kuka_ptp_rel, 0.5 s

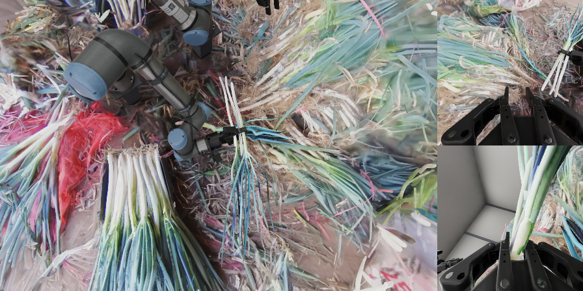R joints -71 -126 -103 -116 221 -96, 636 27 352, 35 92 16, 31 5 -95, 22. L joints -44 -53 -110 -84 70 40, 375 329 617, 50 2 -86, 1 -100 -1, 36. Camera 779 -277 1342, -16 17 -97, 62 79 4

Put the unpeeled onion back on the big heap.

R: PTP_REL {A1 -20.25, A2 0.42, A3 7.34, A4 -0.07, A5 -11.52, A6 8.89}
R: GRIP(20.7)
L: GRIP(35.6)
